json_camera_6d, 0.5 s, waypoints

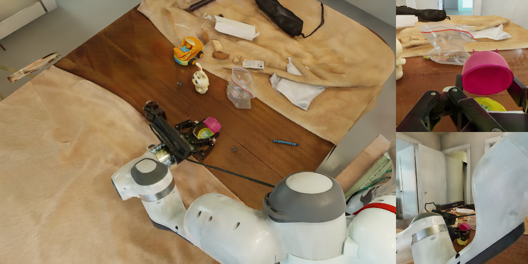R 40 -12 934, 75 -48 46, 65 66 -36, 59. Camera 896, -2 -46 -89
{"arm": {"position": [0.040, -0.012, 0.934], "rotation": [0.130, -0.571, -0.811, 0.653, 0.665, -0.364], "gripper": 0.059}}

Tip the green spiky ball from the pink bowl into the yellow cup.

{"arm": {"position": [0.016, -0.001, 0.902], "rotation": [0.491, -0.753, -0.439, 0.667, 0.648, -0.367], "gripper": 0.019}}
